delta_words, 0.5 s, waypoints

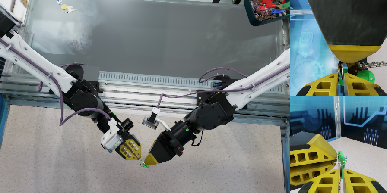R -23 523 -54, 68 -1 -73, -73 4 -68, 2. L 10 513 -67, -78 2 -63, 0 100 2, 5. Camera 752, 0 98 20, 100 0 0

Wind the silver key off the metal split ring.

R right 2 down 5 away 3 cw 1 close 2 L right 3 down 6 near 3 ccw 3 tipright 1 close 5
